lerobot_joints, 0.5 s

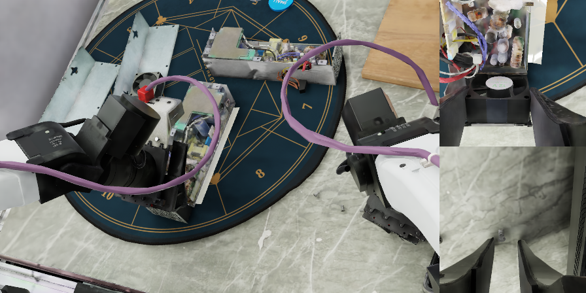R joints 24 91 49 -41 11 49, 237 -204 16, 21 -12 -97, -43 -90 2, 20. L joints -36 85 52 -37 -11 -25, 243 146 56, 39 -6 -92, -17 -99 0, 54. Camera 5 -206 701, 42 36 -83, 19 -93 -31
{"right_j1.pos": 24.5, "right_j2.pos": 90.6, "right_j3.pos": 48.9, "right_j4.pos": -40.7, "right_j5.pos": 11.4, "right_j6.pos": 48.9, "right_grip.pos": 23, "left_j1.pos": -36.2, "left_j2.pos": 84.6, "left_j3.pos": 52.0, "left_j4.pos": -36.9, "left_j5.pos": -10.7, "left_j6.pos": -24.9, "left_grip.pos": 62}

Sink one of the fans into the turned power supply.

{"right_j1.pos": 24.4, "right_j2.pos": 90.0, "right_j3.pos": 49.5, "right_j4.pos": -40.9, "right_j5.pos": 10.8, "right_j6.pos": 48.9, "right_grip.pos": 23, "left_j1.pos": -36.3, "left_j2.pos": 84.5, "left_j3.pos": 51.8, "left_j4.pos": -36.7, "left_j5.pos": -10.7, "left_j6.pos": -24.9, "left_grip.pos": 77}
